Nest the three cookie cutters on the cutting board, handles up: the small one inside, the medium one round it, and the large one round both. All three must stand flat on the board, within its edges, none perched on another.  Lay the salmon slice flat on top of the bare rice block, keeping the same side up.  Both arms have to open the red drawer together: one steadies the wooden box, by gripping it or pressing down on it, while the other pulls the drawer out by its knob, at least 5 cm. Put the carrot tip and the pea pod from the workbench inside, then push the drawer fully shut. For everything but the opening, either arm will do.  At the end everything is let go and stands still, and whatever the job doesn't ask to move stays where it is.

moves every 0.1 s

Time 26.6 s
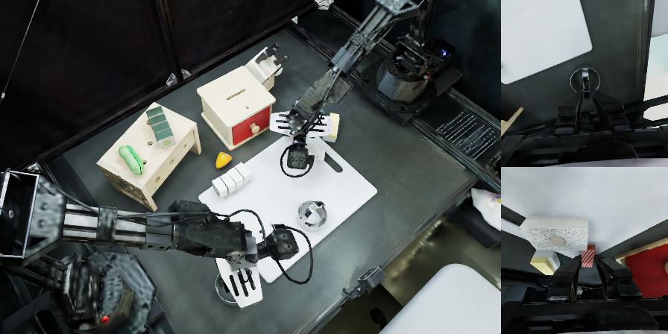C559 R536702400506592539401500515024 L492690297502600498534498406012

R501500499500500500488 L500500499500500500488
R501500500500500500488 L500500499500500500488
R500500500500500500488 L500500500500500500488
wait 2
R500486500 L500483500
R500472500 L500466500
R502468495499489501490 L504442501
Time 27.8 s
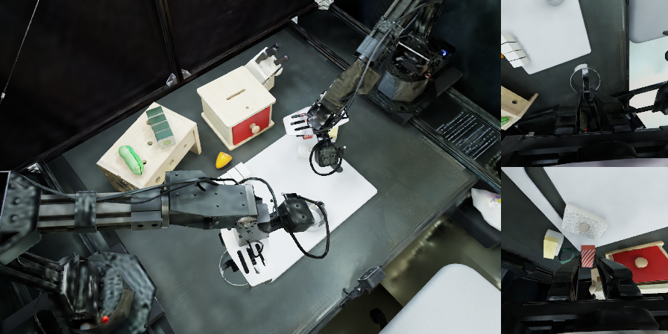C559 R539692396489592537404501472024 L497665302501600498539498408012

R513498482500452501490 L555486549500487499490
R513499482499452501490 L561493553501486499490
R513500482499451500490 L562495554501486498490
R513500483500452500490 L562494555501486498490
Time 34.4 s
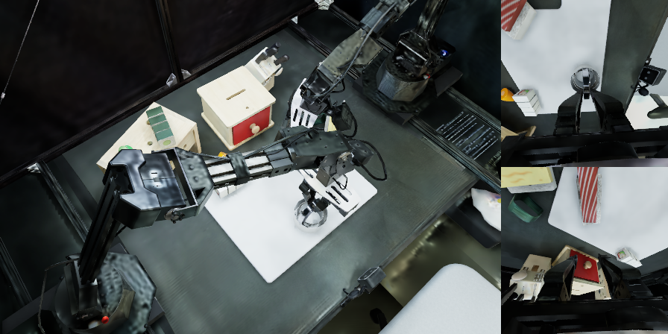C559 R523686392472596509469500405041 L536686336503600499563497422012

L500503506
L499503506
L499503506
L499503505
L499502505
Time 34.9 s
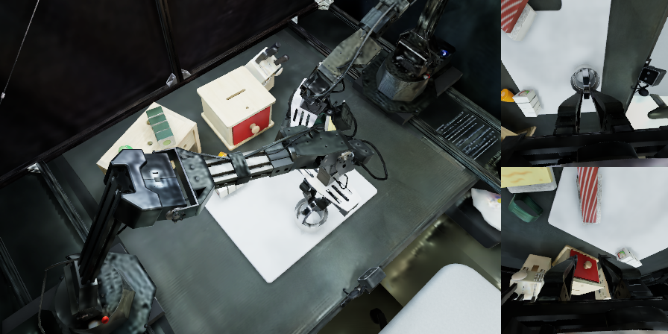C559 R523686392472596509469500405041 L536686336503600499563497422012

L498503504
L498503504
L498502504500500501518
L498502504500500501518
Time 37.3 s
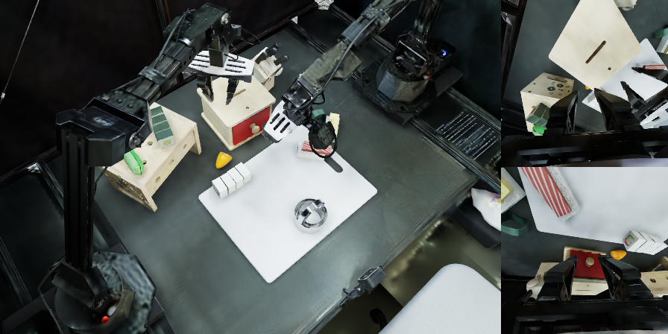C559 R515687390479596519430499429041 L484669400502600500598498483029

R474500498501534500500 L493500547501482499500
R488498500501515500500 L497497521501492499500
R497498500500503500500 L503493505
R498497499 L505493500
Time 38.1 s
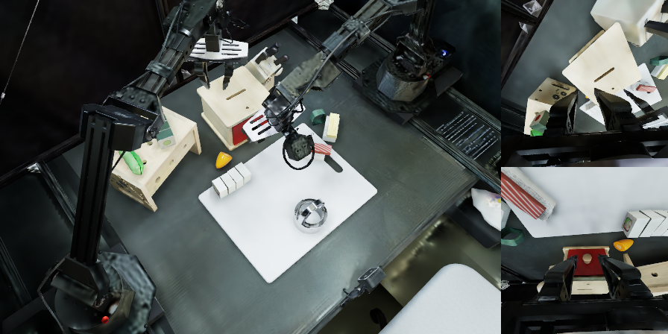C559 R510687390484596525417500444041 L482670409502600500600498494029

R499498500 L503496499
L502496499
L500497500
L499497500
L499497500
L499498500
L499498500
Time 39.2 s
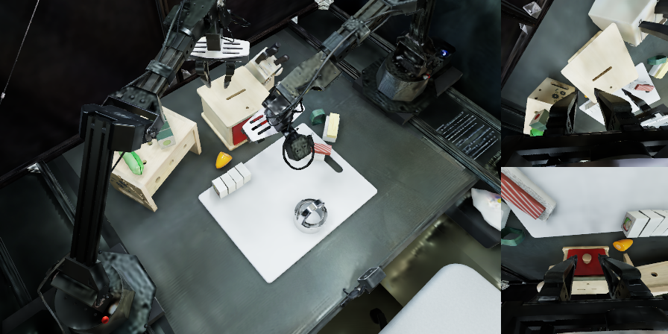C559 R510687389484596524417500444041 L483669409502600501600498494029

hold
hold
R498503504 L500512499499500500470
R495507509 L499522500499500500470
R493511512 L500525500500500500483
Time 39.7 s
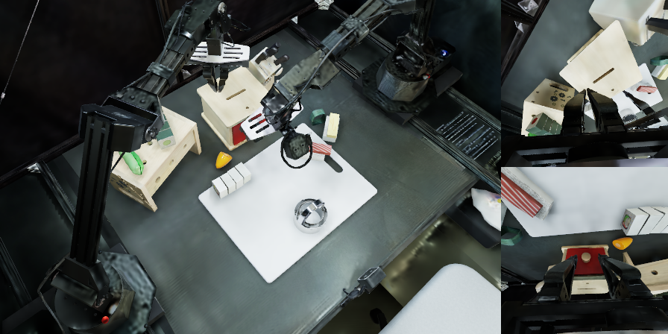C559 R509687391483596523416499445041 L483673409502600500600498494000

R494515515 L500522499
R495519515 L500517499
R496522515502498498500 L500514500
R499518511502498498500 L500509500
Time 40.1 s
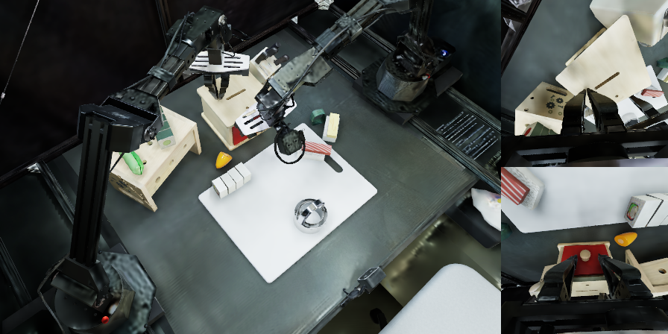C559 R505690395482596523417497445041 L483679409503600501600497494000

R502514507502499497500 L499505500
R505511503502499497500 L500502500
R505510503502499497500
R505510503 L499503499
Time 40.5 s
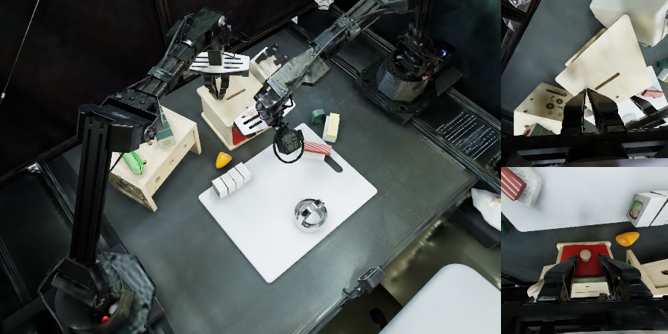C559 R505691395482596523417498444041 L483679409503600501600497494000

R505510503 L499503499
R504508502 L499502499
R503505501 L499502500
R502502501 L500502500
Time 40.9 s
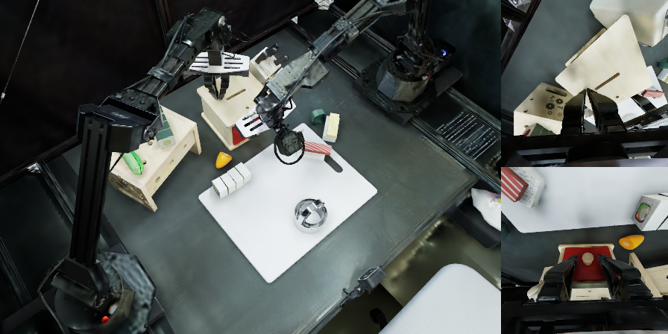C559 R506693396484596524417500444041 L483679409503600501600497494000

R501502500 L500502500
L500502500
L500502500
L500502500
hold
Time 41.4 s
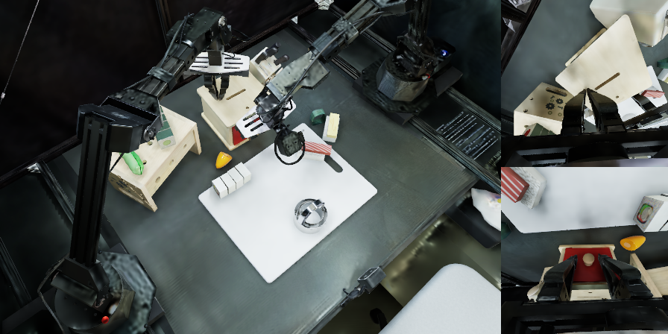C559 R506693396484596524417500444041 L483679409503600501600497494000

R499499500499500501469
R500499500500500500469
R500499500500500500480
R501499500500500500488
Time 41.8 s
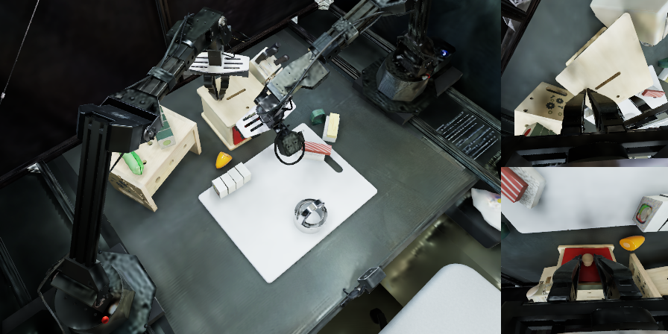C559 R506693396483596524417500444023 L482679409502600501600498494000

R500499501500500500487
R500499500500500500487
L500503501
L500505500
L500505500
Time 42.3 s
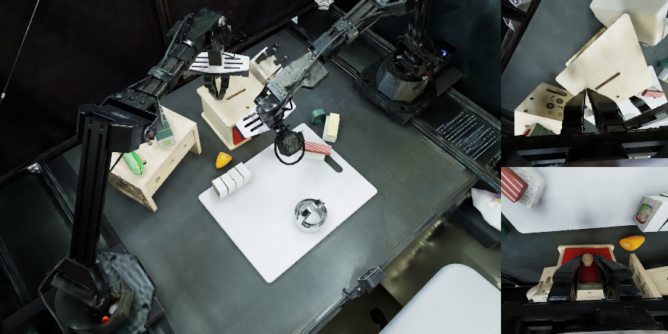C559 R506693396483596524417500444023 L483679409503600501600498494000

L500505500
R506499492 L500505499
R513500484 L500505499
R517499478 L500505499
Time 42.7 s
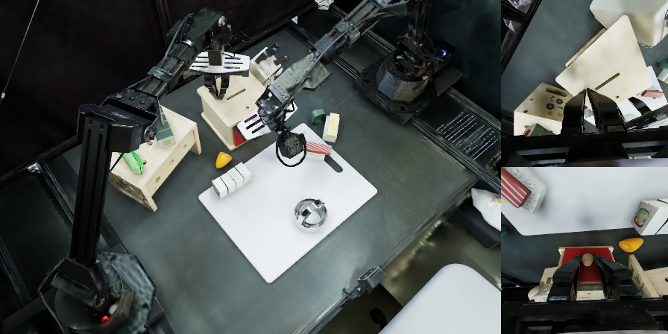C559 R508693394484596524417500444023 L483679409503600502600497494000

R520499475 L500505499
R520499474 L500505499
R521499474 L499505499
R521499474 L500505498
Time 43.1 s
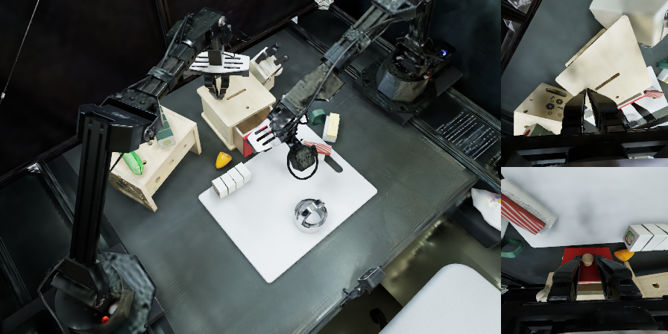C559 R513693385484596524417500444023 L483679409503600502600497494000

R521499473 L499505499
R519499475 L499505499
R517499477 L499505499
R510499484 L498505498
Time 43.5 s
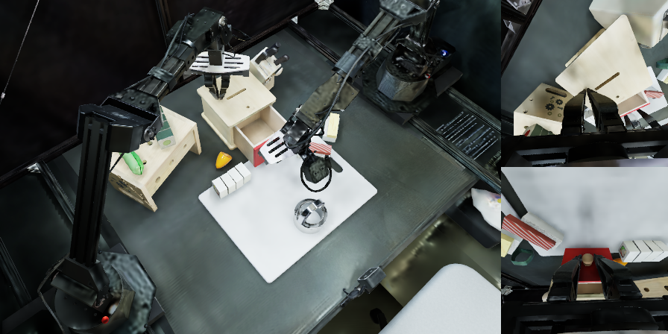C559 R520693378484596525418501443023 L483679409503600502600497494000

R505499490 L498505498
R500499495 L498505498
R499499495 L498504498
R499499495 L498504498
R500499495 L498505498
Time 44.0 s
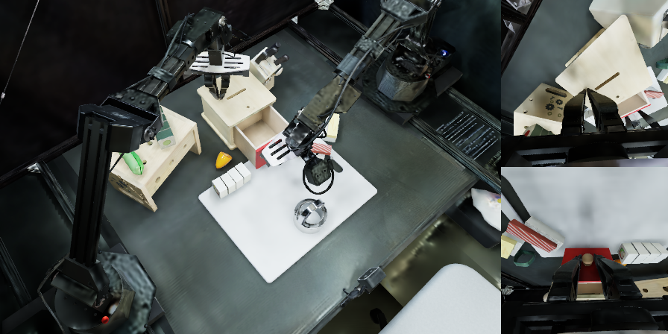C559 R520693377484596525418501443023 L483679409503600502600497494000

R500499496 L499504498
R499499496 L499505498
R499499498 L499505498
R499499498 L499505498
R499499498 L499505498
R499499498 L499505498
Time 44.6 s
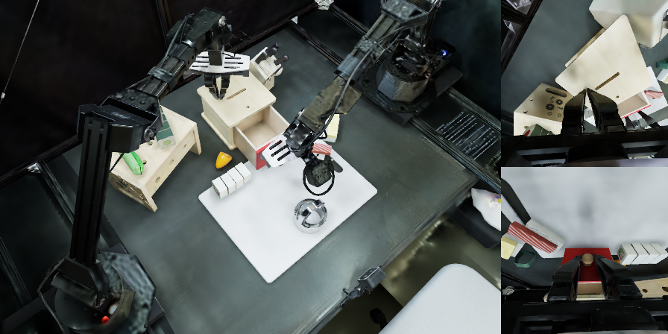C559 R520693377484596525417501444023 L483679409503600502600497494000

R499499499 L499505498
L499505498
L499505498
R499499500499500501517 L498479498498500501540
R499499500499500501517 L498453498498500501540
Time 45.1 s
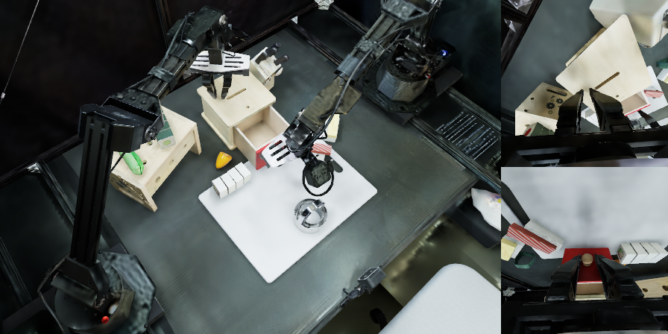C559 R520693376484596524417500444031 L483676409502600501600498494020

R500499500500499500513 L494439492499503501537
R501499502 L490440487500506501517
R506483496 L484455479500522505506
R510466490 L480461474500536509500
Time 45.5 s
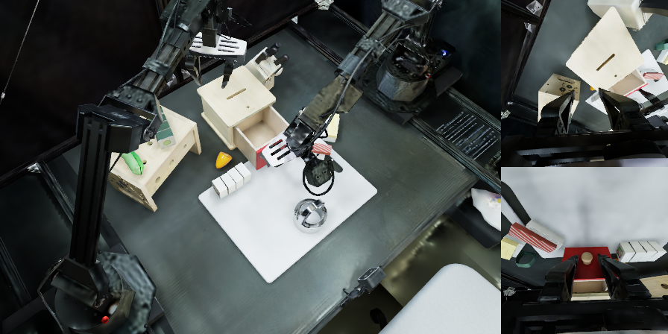C559 R521690376484596524417500445038 L478662405497600498597503477047

R530461495496499500500 L476474466499544511500
R548465503491498499500 L475483460497546513500
R564477517488498498500 L472487459498546513500
R571486525486499498500 L469490458497546513500
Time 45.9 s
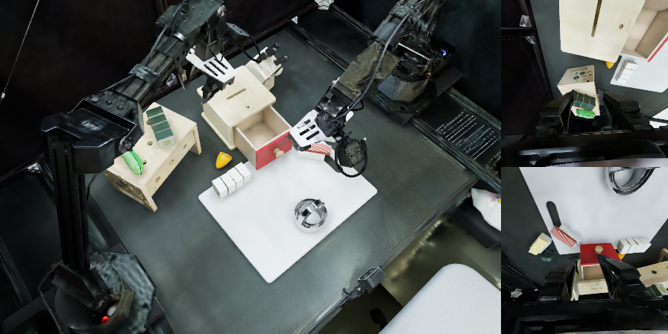C559 R537677377482598512418492444038 L469659391481598500567513427047

R575491529485499498500 L469492458497546513500
R577493529485498497500 L468493458497546513500
R578495530486498497500 L469494459498546513500
R577496530486498497500 L470495459498547513500
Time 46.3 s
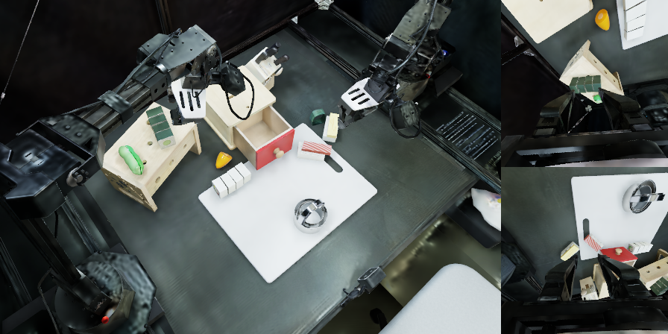C559 R563671386482598491419480445038 L458658377469594512513517402047

R550501520492499497500 L470496459497547514500
R524507511498499497500 L470498459497546514500
R508511506502501497500 L469500459497546514500
R504511504503501497500 L470501460496546514500
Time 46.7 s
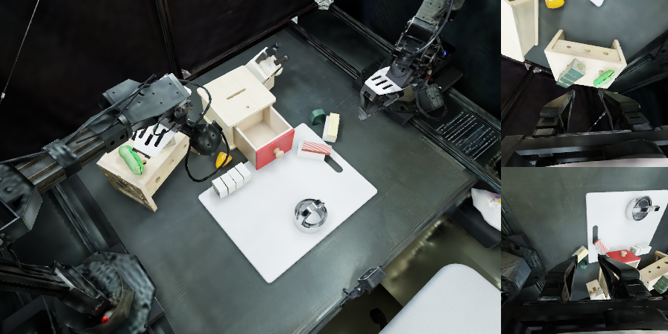C559 R571669388482597484420476445038 L447656363466589529454511412047

R503511503504501497500 L470502460496546515500
R502510503504500497500 L470503460496546515500
R502509503503500498500 L480504473497529510500
R501505502 L490505487498512505500
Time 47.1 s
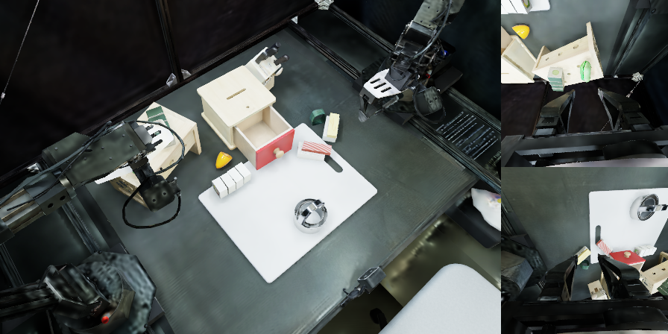C559 R572671389484598486419479445038 L439655353471586543419502441047

R500503501 L496506496498503503500
L498506498498501503500
L498506498498501502500
L498505498498501502500
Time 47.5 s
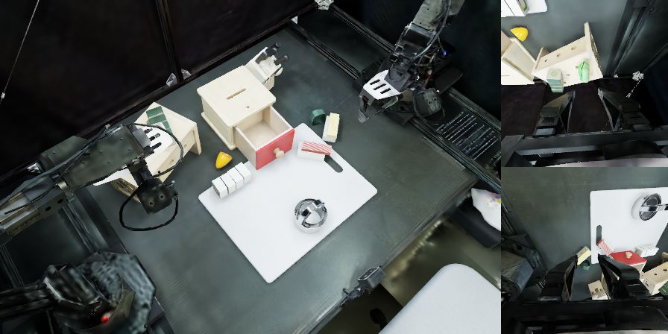C559 R572672389484598487419480445038 L438656352471585543418501443047

L498504499
L499503499
L500502500
L500501500
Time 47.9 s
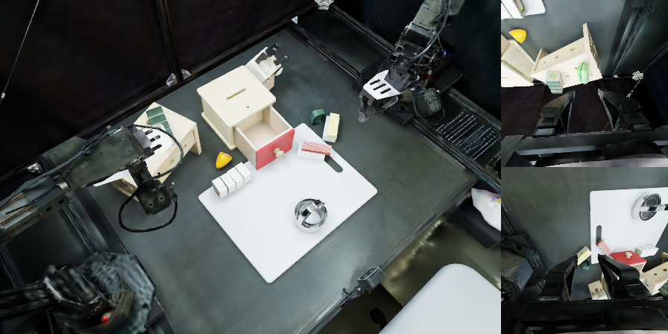C559 R572672389484598487419480445038 L438656352470586542418499443047

hold
hold
hold
L496514508500497500500
L491530516500495500500
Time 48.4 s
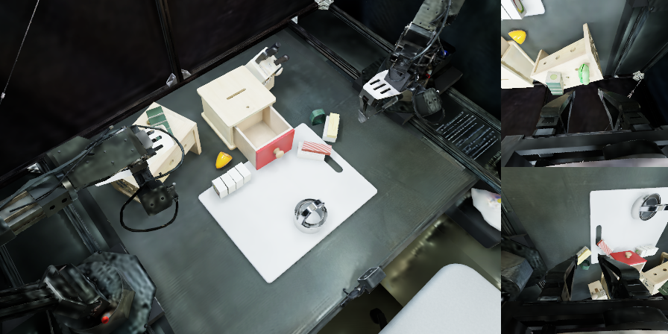C559 R572672389484598487419480445038 L438659354469586542418499443047

L490534515500495500500
L491530510500496500500
L495527504
L496526503
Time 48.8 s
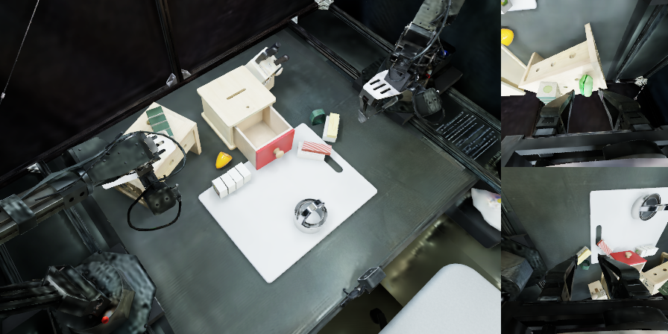C559 R572672389484598487419480445038 L436670357468586540420498440047

L497517501
L497508500
L497502500
L496501500
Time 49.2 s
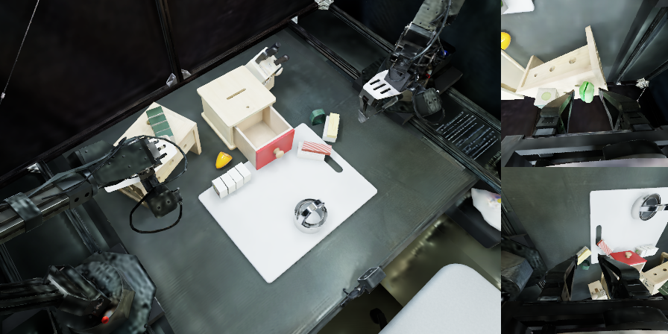C559 R572672389484598487419480445038 L436673357468586540420498441047

L496501500
L497500500
hold
hold
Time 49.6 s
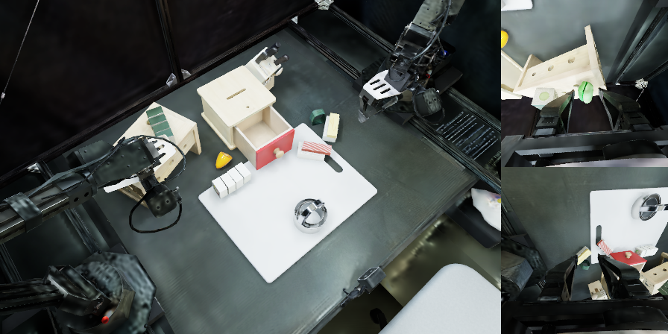C559 R572672389484598487419480445038 L435673357467586540420498439047

hold
L500499500501500500468
L500499500501500500468
L501500500500500500481
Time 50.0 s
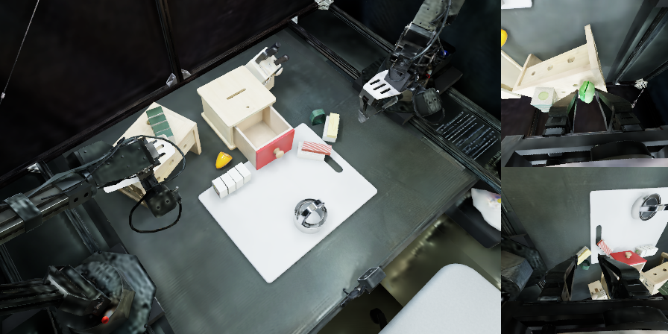C559 R572672389484598487419480445038 L435673357467585540421498439031

L501500499500500500486
L501500500500501500486
L501500500500501500486
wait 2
L501484500
L501468500
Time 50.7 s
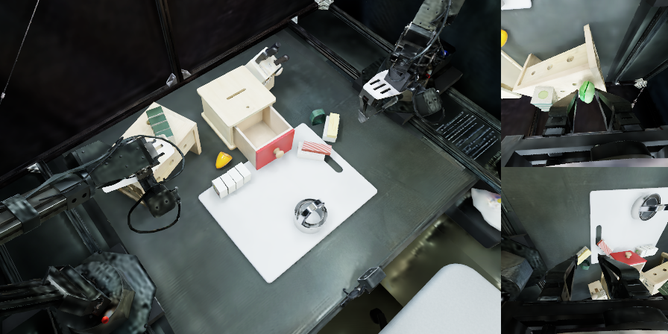C559 R572672389484598487419480445038 L435671357467585540420498439031

L509453503
L518446506
L541460512
L559476516
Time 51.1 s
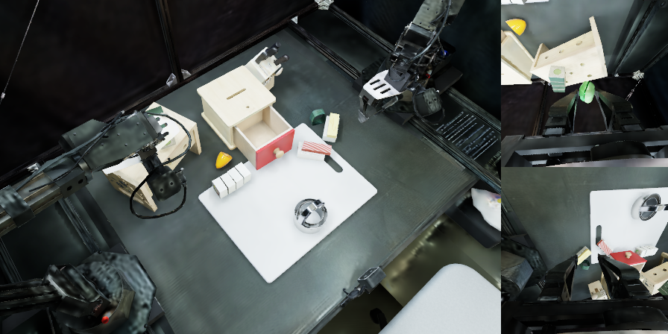C559 R572672389484598487419480445038 L443656359467585540421498439031

L572489520
L574493521
L574497523500500498490
L573500524
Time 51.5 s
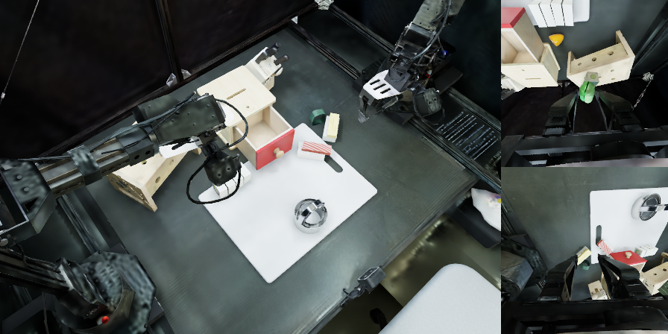C559 R572672389484598487419480445038 L468655365467586540420497440031

L571505526490500491490
L570509527481500484490
L568512531476500479490
L565514535474499477490
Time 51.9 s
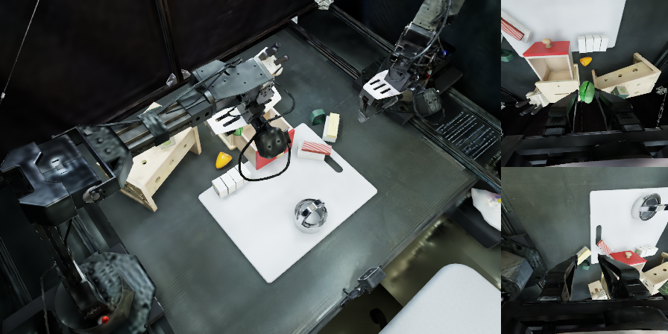C559 R572672389484598487419480445038 L493661374482597519419496442031

L564515536474499477490
L565515535474499477490
L543506522483499484490
L519497510493500491490
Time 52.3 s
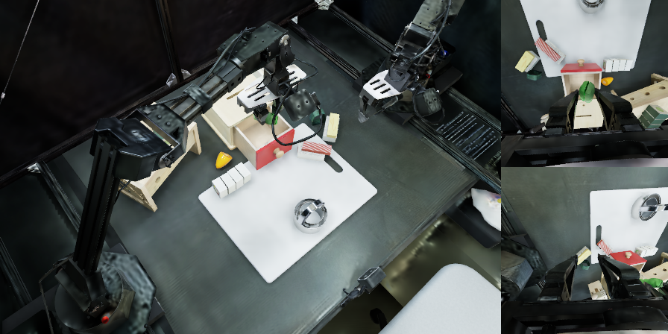C559 R572672389484598487419480445038 L511668383501600491419496442030

L506488504499500495490
L503488502501501496490
L502489502501500497490
L501489503501500497490
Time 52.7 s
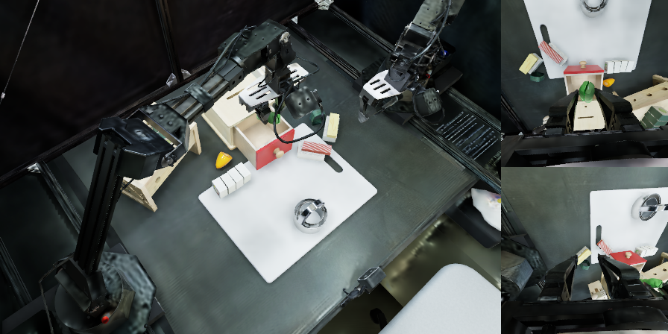C559 R572672389484598487419480445038 L512667383503599490418497442030

L500490503
L499493502
L500494501
L500495500
